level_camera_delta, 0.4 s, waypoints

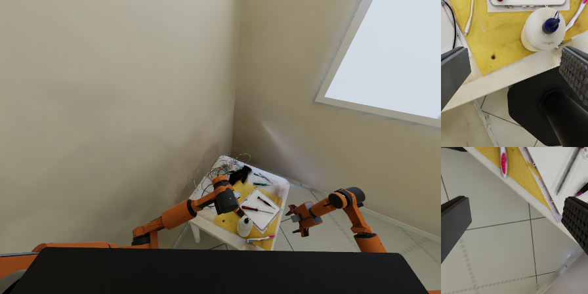R 346 796 269, -12 99 11, -17 -13 98, 70. L 61 724 313, 20 97 16, 66 -1 -75, 70. Base. Camera 1000, 0 70 72, 100 1 0

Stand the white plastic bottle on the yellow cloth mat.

R500500500500500500502 L493497503500499500503 B500500500
